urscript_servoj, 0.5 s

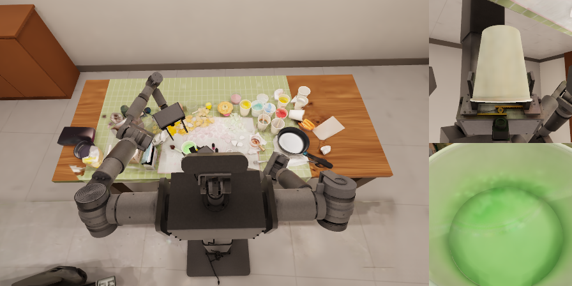R joints 140 -105 -154 -101 3 91 45, 365 132 190, 71 44 -55, 53 -85 0, 71. L joints -149 -93 122 -36 -77 121 -70, 457 192 201, -71 -45 -55, 54 -84 -1, 79. Camera -170 -6 1255, 48 1 -88, -2 -100 -2
servoj([2.4487, -1.8381, -2.6905, -1.7675, 0.0604, 1.5819, 0.7856]) # right
rq_move(28) # right
servoj([-2.6012, -1.6319, 2.1367, -0.6303, -1.3474, 2.1048, -1.2148]) # left
rq_move(2) # left

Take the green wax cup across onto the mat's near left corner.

servoj([2.4765, -1.8543, -2.6751, -1.6842, 0.0753, 1.5261, 0.7816]) # right
rq_move(0) # left
